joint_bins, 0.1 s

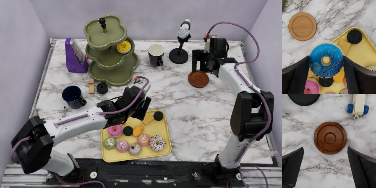R joints 4 103 80 -21 1 0, 477 -275 134, 71 4 -70, 6 -100 0, 86. L joints -52 83 53 -14 -19 -17, 267 34 120, 67 -34 -66, -47 -89 -1, 63. Camera -165 16 955, 51 0 -86, 1 -100 0

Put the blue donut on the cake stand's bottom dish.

128 128 128 128 128 128 255 134 127 127 129 132 132 67
